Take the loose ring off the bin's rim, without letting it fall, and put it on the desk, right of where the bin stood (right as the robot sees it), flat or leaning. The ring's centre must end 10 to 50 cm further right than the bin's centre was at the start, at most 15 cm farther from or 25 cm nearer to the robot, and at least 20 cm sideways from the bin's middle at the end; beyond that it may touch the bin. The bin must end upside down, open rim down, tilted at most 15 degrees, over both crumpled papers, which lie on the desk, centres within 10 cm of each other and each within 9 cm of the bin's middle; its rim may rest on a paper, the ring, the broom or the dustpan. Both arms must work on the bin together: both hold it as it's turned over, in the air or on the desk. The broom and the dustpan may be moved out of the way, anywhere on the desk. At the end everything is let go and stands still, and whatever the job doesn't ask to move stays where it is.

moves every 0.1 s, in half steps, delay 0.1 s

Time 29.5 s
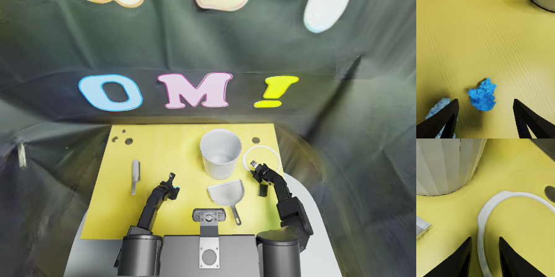C556 R558823411460565564568474569031e595762312 L443823381525581553591500458062e404775283

hold
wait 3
R499498501501498499500 L503498503503502503500
R499496501503496497500 L506496508507506504500
R494490503508492494500 L515490516513516509491
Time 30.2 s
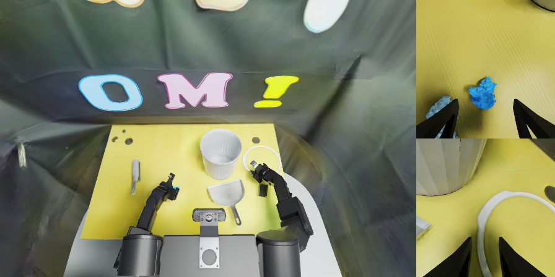C556 R558823411460565564567474569031e595762312 L443823381525580554591500458062e403774282

R493484505514488491500 L518486522518522513491
R490480505517484488492 L528480529522526515486
R493478505518482484492 L530470541526528516492
R492476506519482485491 L530468544526528516487
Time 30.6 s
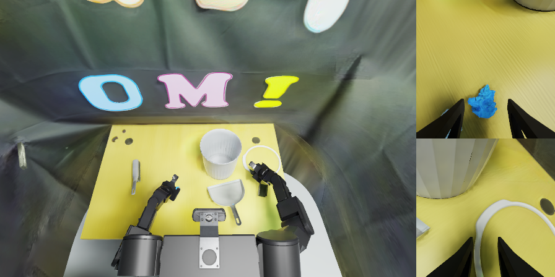C556 R556820412458562566560464572026e596761312 L446821383527575560583513446046e401773284

R488472508521480486500 L527470541525528517491
R488472508521480484493 L528474540523528516486
R489470509521480484495 L528474540525528517492
R489468512522480485493 L526476540525526517488
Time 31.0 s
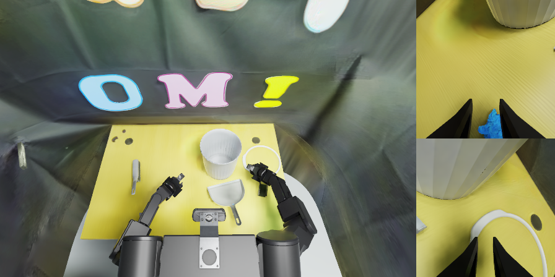C556 R554817412455557569546449572016e597759312 L452816390532566568569533435028e399771290

R489470512522480485500 L526480537522526518492
R489466515522480485500 L526480537522528518487
R488460519522480485500 L524478539525528517492
R488458522524482486500 L521480539525526517493
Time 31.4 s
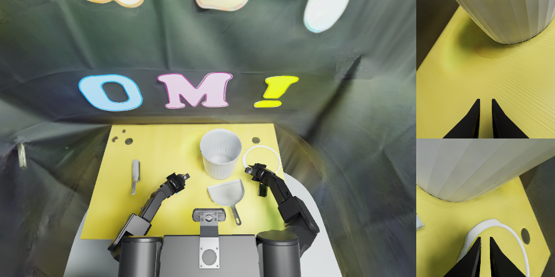C556 R551815412451552570531436570010e599758312 L458811395539558572551551431010e398768297

R488460522524482486500 L521486536522526518500
R488472519522480485491 L523494537523526519495
R488480519523480483491 L521498539523526519500
R492486520522482485500 L523506537521526519500
